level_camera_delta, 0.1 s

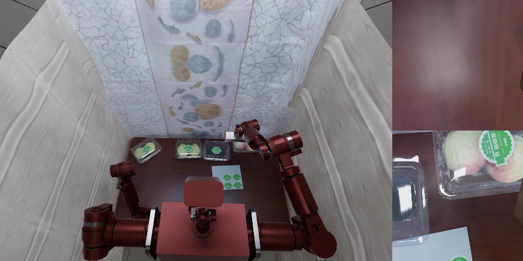R 221 1179 688, 13 93 35, 99 -9 -13, 73. L -401 1243 479, -2 97 24, 9 -24 97, 74. Camera 1373, -2 84 54, 100 2 0

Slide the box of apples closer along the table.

R502503498499500500501 L499498517500515516500
